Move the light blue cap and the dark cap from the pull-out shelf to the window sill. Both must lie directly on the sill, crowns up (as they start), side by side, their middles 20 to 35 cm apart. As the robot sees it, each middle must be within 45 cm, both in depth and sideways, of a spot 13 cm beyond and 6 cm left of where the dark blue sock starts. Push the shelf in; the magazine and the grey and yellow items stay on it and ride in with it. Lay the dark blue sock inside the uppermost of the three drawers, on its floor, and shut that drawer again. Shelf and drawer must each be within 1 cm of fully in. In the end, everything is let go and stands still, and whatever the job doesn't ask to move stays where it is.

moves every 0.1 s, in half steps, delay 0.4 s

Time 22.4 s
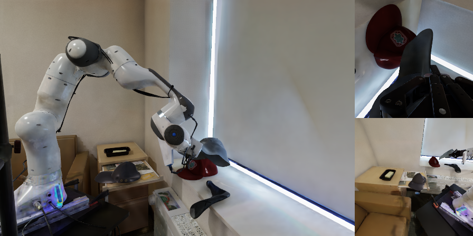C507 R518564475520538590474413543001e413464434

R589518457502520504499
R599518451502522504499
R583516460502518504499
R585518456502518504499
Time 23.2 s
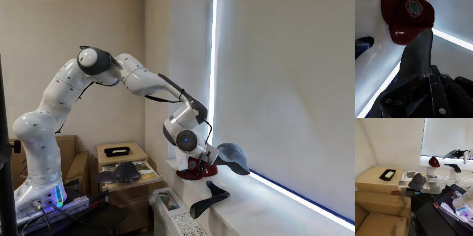C507 R539567465532538587481413545001e424473434

R590522455503518502499
R600522449503520502499
R585518456505518503499
R589522454505518503499
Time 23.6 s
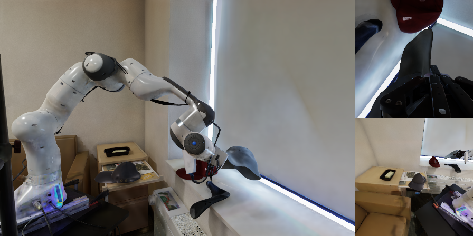C507 R549569460537538585484413547001e429479433

R592524451505520503499
R602524446505522503499
R586520455505518503499
R588524451506518501499
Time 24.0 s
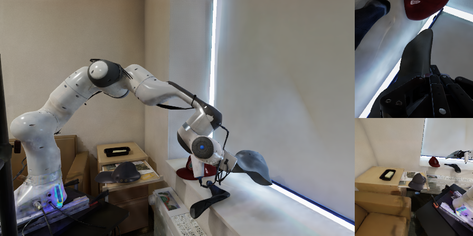C507 R559572455542539582487413548001e434485432

R593526447506520501499
R603528441506524501499
R586524450506520501499
R582536453508524502499
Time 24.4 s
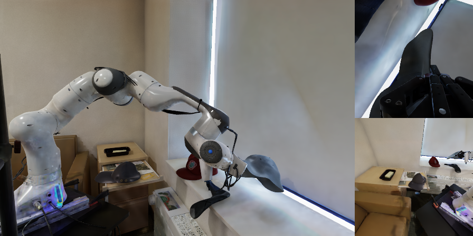C507 R569575450546539580491413548001e438493430

R578546452508526502499
R568544458508524502499
R550548464508518502499
R536548470506514501499
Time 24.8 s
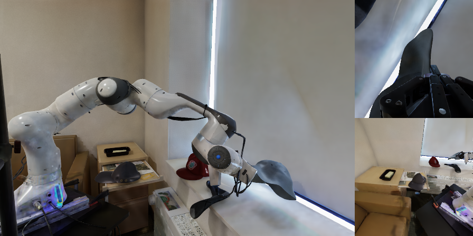C507 R581579445552539576495413548001e443504427

R528544472507512500499
R523536472507512500499
R519528471507510500499
R517522470505510499499
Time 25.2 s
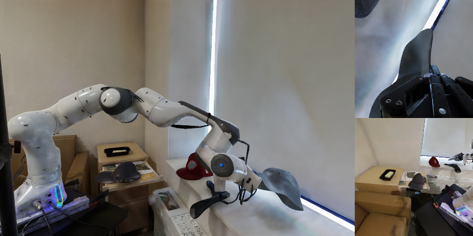C507 R585586443555540573499412548001e445511426

R515520469505510499499
R511524469504510498499
R509530468503508499499
R506534469503508499499
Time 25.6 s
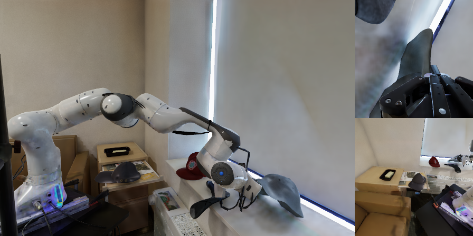C507 R586591443556539573500412547001e446515425

R506534469501508498499
R503534470500508500499
R503532470500508500499
R503532470500508500499
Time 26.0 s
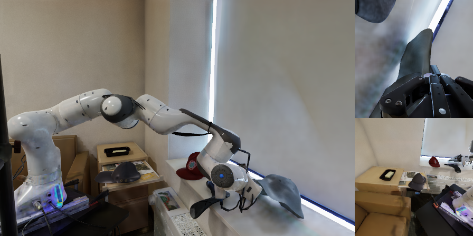C507 R586591443556538574499411546002e446516425

R503530470500508500499
R503530470502508501499
R504528472499508502499
R505524475499508502499
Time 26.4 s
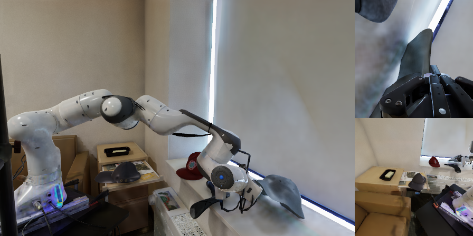C507 R586592443556537574499411546002e446517424

R506520478499506502499
R505518480499506502499
R504516481
R504512484
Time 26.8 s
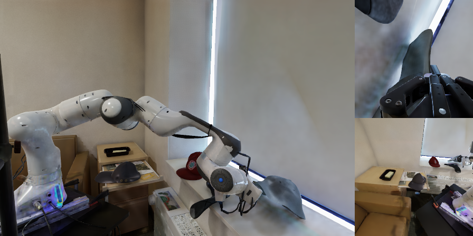C507 R586593442557537573499411545001e446517424

R503506490
R503500495
R504498498
hold
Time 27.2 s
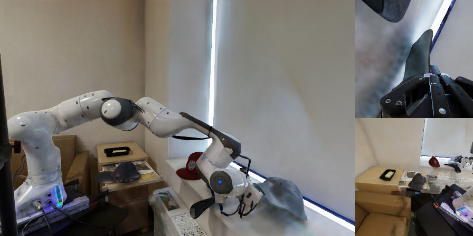C507 R586595440558537572501411545002e446518423

hold
R492510498498504512514
R485522494495508525512
R478534494492510534522
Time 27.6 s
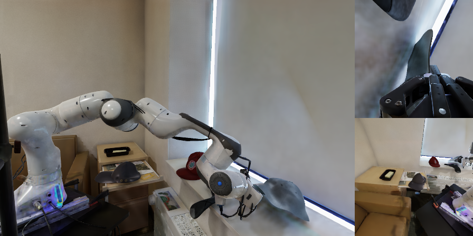C507 R587596439559538572501411546002e446519423

R472532500491510541512
R475518507494506531510
R475514507494506531506
R476514505495506529500
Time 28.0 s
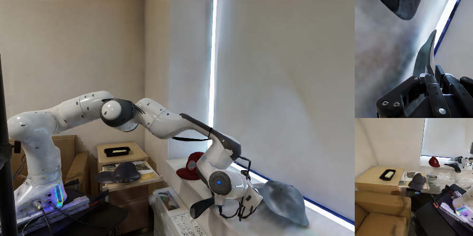C507 R587600437559543568510412547015e446519424

R476514502495508529500
R479508504496504523500
R479508504495504520500
R480508502495504520500
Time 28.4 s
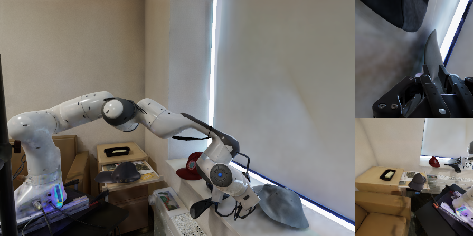C507 R585604437555554564524416549030e446519426

R480510502494506522500
R480510502493506524500
R483506506495504520500
R485502505497502514500
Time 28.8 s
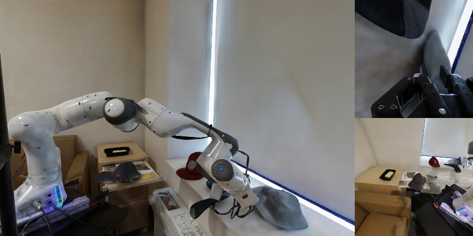C507 R584607436552560561533420550030e446519428

R488498505499502511500
R489496503498500508500
R489494503499500506500
R490492506499498506500
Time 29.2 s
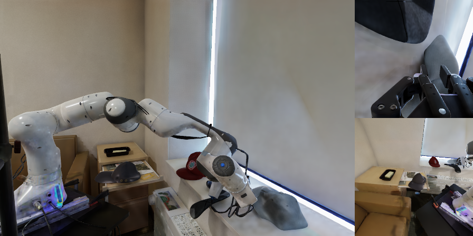C507 R582609436549565558541424550030e446519429

R491492508
R491492508
R492492507
R492494502
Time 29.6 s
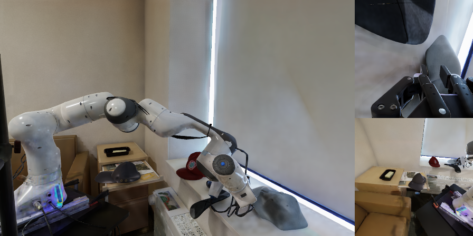C507 R582609435549566557542425551030e446519430

R493494500
R494494499
R496494500
R497496498
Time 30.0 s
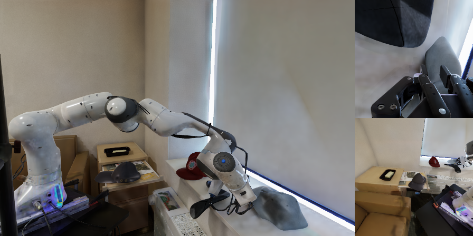C507 R582609437548567557543426552030e446519430

hold
hold
hold
hold
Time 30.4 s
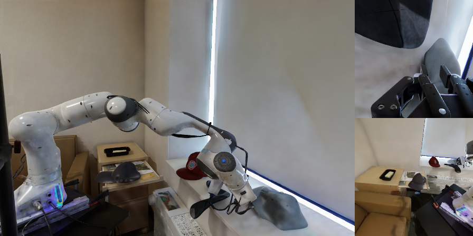C507 R581608436547567558543426551030e446518430

hold
R493486492
R486472480
R477458471
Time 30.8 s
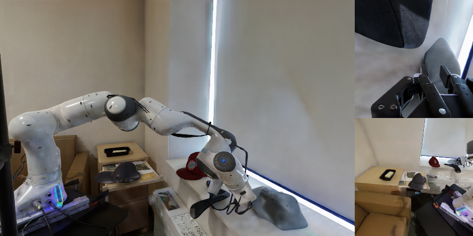C507 R581608436547567557544426551030e446517430

R469446466499498497500
R444424461492486493500
R420406459485474489500
R393398478479466488500
R373396497477462487500
R372416523476466489500
